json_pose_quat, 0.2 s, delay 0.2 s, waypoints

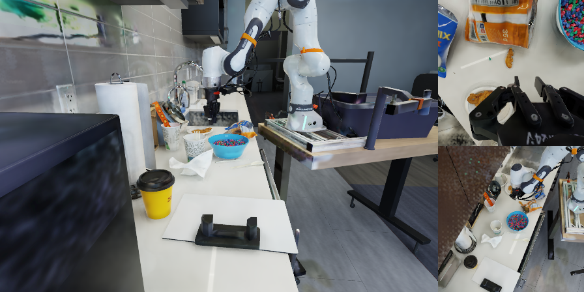R 493 15 98, -2 2 -100, 64 77 0, 37. Camera 750 1113 380, -24 -91 -34, -97 25 1
{"arm": {"position": [0.493, 0.015, 0.098], "rotation": [0.011, -0.339, -0.941, -0.005], "gripper": 0.037}}

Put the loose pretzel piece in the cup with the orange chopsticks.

{"arm": {"position": [0.458, 0.005, 0.085], "rotation": [0.002, -0.333, -0.943, -0.001], "gripper": 0.036}}
